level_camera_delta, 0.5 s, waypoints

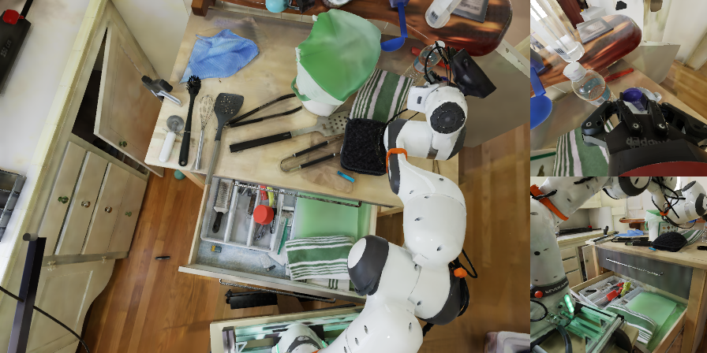R 564 806 502, 43 62 65, 67 26 -69, 44. Camera 914, 0 97 24, 100 0 0

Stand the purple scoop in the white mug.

R496500500500501499460
